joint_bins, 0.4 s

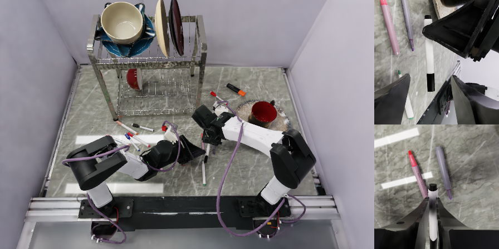R joints 42 95 63 -43 23 55, 267 -106 72, 46 -10 -88, -24 -97 -2, 12. L joints -56 98 25 55 2 -71, 203 -51 82, 52 -80 -30, -11 -41 91, 61. Camera -172 20 956, 50 -3 -87, -1 -100 2

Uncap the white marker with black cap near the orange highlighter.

128 127 127 129 127 127 0 126 128 128 130 126 126 177
